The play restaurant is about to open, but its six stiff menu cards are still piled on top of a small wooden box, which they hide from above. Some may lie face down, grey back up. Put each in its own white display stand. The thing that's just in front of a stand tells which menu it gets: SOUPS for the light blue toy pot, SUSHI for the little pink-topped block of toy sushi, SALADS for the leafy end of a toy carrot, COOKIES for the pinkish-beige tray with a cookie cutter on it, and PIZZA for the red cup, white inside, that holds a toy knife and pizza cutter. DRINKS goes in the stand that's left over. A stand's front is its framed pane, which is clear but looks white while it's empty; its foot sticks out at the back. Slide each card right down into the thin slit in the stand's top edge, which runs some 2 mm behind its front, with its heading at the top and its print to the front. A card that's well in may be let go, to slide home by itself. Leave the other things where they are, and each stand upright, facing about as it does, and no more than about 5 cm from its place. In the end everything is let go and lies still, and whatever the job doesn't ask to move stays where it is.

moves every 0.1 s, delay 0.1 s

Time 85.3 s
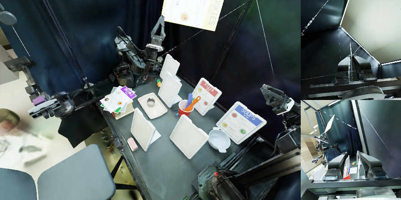C550 R626597358444463574571525566035 L513539387517418555500444417001

R449470526505491510500
R450469524504491511500
R450469522503491512500
R449469520503491513500
R448469517502490514500
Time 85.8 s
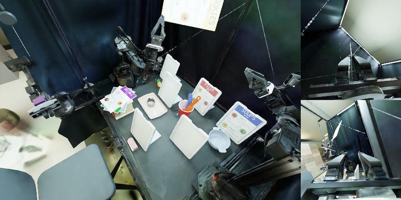C550 R605583369442449564558529576035 L513539387517418555500444417001

R447470515501489515500
R447470512499488517500
R447471511498488518500
R449472508497488518500
R449473506496487518500
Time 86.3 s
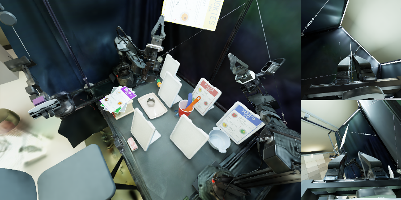C550 R582568374446435554537540584035 L513539387517418555500444417001

R453474504495488518500
R456475504495488517500
R459475504494488517500
R462476506493488517500
R475484504495493510500
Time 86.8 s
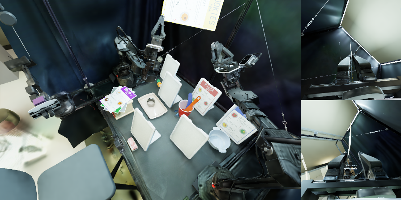C550 R564558377457426552509554584035 L513539387517418555500444417001

R486492502498496504500
R496496501
R498497501
R497498500
R497498501
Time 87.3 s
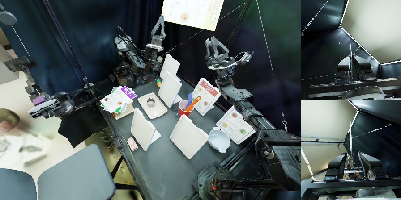C550 R559555377459425552501557582035 L513539387517418555500444417001

R498500501
R498501501
R498501501
R498501501
R499502501
R499502501
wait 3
